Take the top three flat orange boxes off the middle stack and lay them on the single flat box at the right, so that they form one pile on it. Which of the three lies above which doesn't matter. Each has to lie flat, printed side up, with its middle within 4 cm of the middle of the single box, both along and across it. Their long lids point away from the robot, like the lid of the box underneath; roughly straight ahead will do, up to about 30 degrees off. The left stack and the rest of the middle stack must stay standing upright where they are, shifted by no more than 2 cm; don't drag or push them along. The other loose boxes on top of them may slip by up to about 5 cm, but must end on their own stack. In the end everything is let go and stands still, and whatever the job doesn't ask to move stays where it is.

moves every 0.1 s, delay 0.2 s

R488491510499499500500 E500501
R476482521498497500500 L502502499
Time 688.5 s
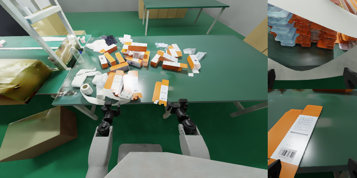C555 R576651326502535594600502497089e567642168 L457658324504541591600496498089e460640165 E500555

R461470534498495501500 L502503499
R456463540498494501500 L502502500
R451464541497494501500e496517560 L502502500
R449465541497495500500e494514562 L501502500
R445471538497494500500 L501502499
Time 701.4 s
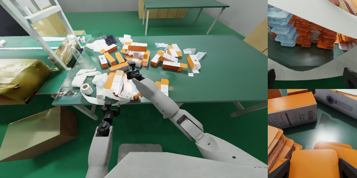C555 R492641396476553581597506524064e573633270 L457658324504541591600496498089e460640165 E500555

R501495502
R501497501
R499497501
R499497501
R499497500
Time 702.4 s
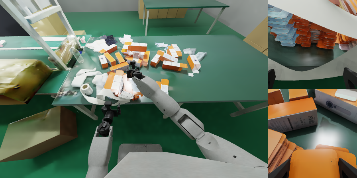C555 R492638396476553581597507524064e575632271 L457658324504541591600496498089e460640165 E500555

R512497499500502500490
R523494498500504500490
R540497497500507499490
R552504496499508499490
R562510492497509498490
R569510492497511498490
R570506492498511498490
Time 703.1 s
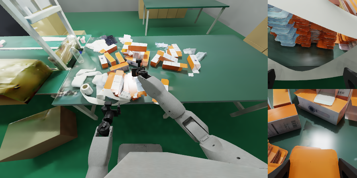C555 R507634396484552584599507515064e581634268 L457658324504541591600496498089e460640165 E500555

R568506491498510498490
R567513491498510498490e518510473
R567520492498510498490e515511471
R564535490498510498490
R558544488497509499490
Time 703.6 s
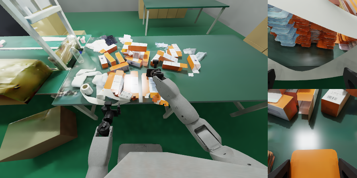C555 R547635393504553584600504492064e594637256 L457658324504541591600496498089e460640165 E500555

R558546490497509499490
R557544493498509498490
R542537494499506498490e502507481
R531532495499505499490e495508484
R512526495498503500490
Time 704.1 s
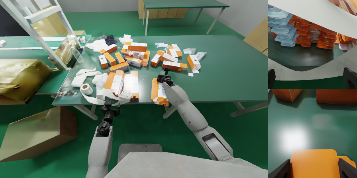C555 R569652390515555582598502480064e601640247 L457658324504541591600496498089e460640165 E500555

R498521496
R497510498
R499505499
R499502499
R499502499
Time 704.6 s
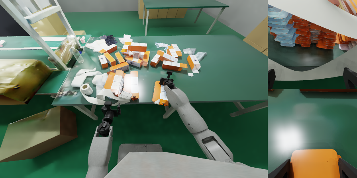C555 R575660389519556580597502476064e600641243 L457658324504541591600496498089e460640165 E500555

R499503499
R499503499
hold
R500501500500499500527
R500500500500499500527
R501487498500500500520
R500474496
R497472489e492505492
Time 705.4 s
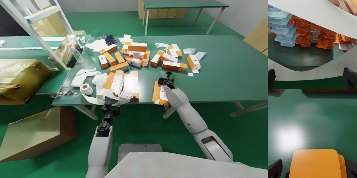C555 R575660389518557580597501477089e599642242 L457658324504541591600496498089e460640165 E500555

R496478483e491507486
R492488470
R487493461498498500500
R490493458
R493492459e490510465
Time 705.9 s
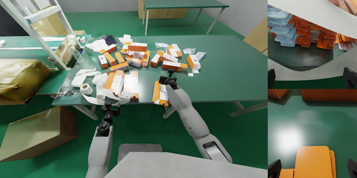C555 R572649379519556581597501477089e597644236 L457658324504541591600496498089e460640165 E500555

R493496464e486510467
R492500468
R491502481
R498501492
R501500499
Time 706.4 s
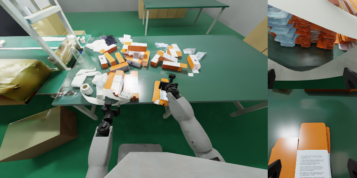C555 R569646364518556581597501477089e594647223 L457658324504541591600496498089e460640165 E500555

hold
R502499501
R501499501
hold
hold
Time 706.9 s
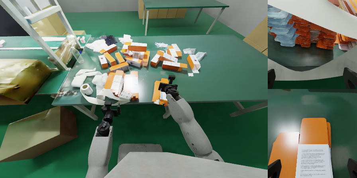C555 R569647363518557580597501477089e594647221 L457658324504541591600496498089e460640165 E500555

hold
hold
hold
hold
hold
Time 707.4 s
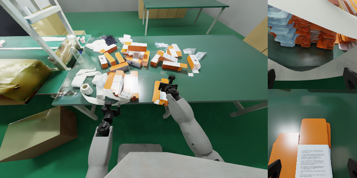C555 R569647363518557580597501477089e594647221 L457658324504541591600496498089e460640165 E500555

hold
hold
hold
hold
hold
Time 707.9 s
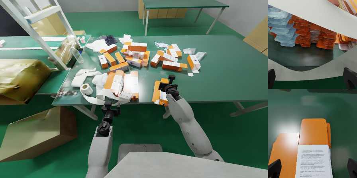C555 R569647363518557580597501477089e594647221 L457658324504541591600496498089e460640165 E500555

done
